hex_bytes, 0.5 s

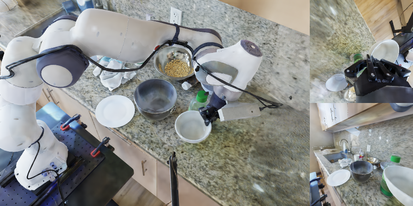R 192 789 483, -18 98 -8, -94 -19 -26, 8. Camera 1181, 0 81 59, 100 1 0

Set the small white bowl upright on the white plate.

278BE47507F992E238FFF
